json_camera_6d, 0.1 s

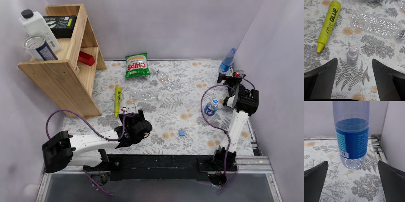R 509 -188 1144, 1 -93 37, 100 0 -2, 89. L -103 72 920, -17 -67 72, 98 -21 3, 66. Camera 961, -1 -51 -86
{"right": {"position": [0.509, -0.188, 1.144], "rotation": [-0.014, -0.369, -0.929, 1.000, 0.001, -0.015], "gripper": 0.089}, "left": {"position": [-0.103, 0.072, 0.920], "rotation": [-0.131, -0.713, -0.689, 0.977, -0.211, 0.032], "gripper": 0.066}}

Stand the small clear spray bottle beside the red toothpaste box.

{"right": {"position": [0.509, -0.188, 1.144], "rotation": [-0.013, -0.370, -0.929, 1.000, 0.002, -0.014], "gripper": 0.090}, "left": {"position": [-0.101, 0.121, 0.966], "rotation": [-0.102, -0.718, -0.688, 0.986, -0.164, 0.025], "gripper": 0.066}}
